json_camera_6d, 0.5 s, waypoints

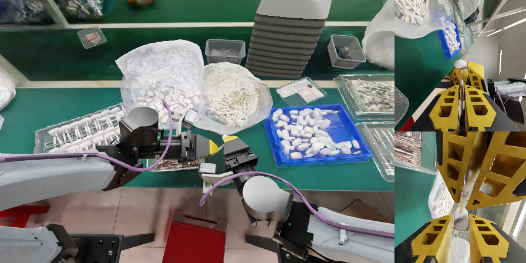R 82 31 449, -26 -74 63, -18 -60 -78, 21. L 39 44 439, 97 5 22, 22 -29 -93, 5. Camera 546, -2 -48 -88
{"right": {"position": [0.082, 0.031, 0.449], "rotation": [-0.948, 0.316, -0.025, -0.179, -0.599, -0.780], "gripper": 0.021}, "left": {"position": [0.039, 0.044, 0.439], "rotation": [-0.022, -0.955, 0.297, 0.224, -0.294, -0.929], "gripper": 0.005}}

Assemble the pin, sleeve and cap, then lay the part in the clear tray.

{"right": {"position": [0.080, 0.036, 0.448], "rotation": [-0.941, 0.336, -0.035, -0.184, -0.596, -0.781], "gripper": 0.015}, "left": {"position": [0.039, 0.045, 0.439], "rotation": [-0.020, -0.954, 0.298, 0.225, -0.295, -0.929], "gripper": 0.000}}
